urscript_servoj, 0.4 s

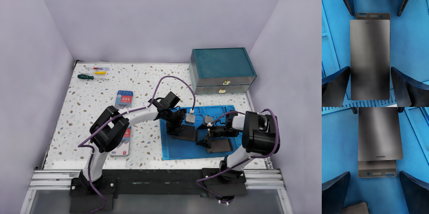R joints -16 93 29 -30 -65 -92, 214 -220 24, 22 88 -43, 97 -25 -3, 85. L joints -51 122 86 -25 33 44, 249 -120 53, -17 -67 -72, -97 24 0, 67. Camera -158 30 957, 51 -6 -86, -8 -100 2
servoj([-0.2757, 1.6297, 0.5056, -0.5185, -1.1338, -1.6127]) # right
rq_move(4) # right
servoj([-0.8903, 2.1296, 1.5091, -0.4289, 0.5820, 0.7615]) # left
rq_move(56) # left

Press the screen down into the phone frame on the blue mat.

servoj([-0.2800, 1.6493, 0.5217, -0.5137, -1.1781, -1.6401]) # right
rq_move(1) # right
rq_move(93) # left
